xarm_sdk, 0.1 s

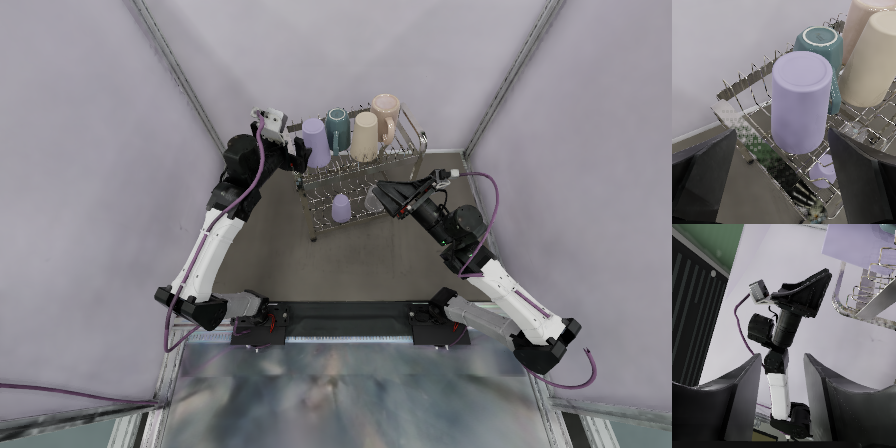R 206 -79 468, 70 66 28, 27 11 -96, 41. L 368 141 452, 89 -44 -9, -44 -90 -3, 87. Camera -167 12 965, 49 3 -87, 0 -100 -3
right.set_servo_cartesian([205.7, -78.8, 467.9, -73.9, -5.9, -48.1])
right.set_gripper_position(377)
left.set_servo_cartesian([367.7, 140.6, 451.6, -161.6, -84.5, -44.7])
left.set_gripper_position(800)

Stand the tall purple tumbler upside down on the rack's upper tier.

right.set_servo_cartesian([205.8, -78.9, 468.0, -73.9, -5.8, -48.0])
right.set_gripper_position(380)
left.set_servo_cartesian([369.8, 140.3, 450.6, -163.5, -84.6, -42.6])
left.set_gripper_position(798)
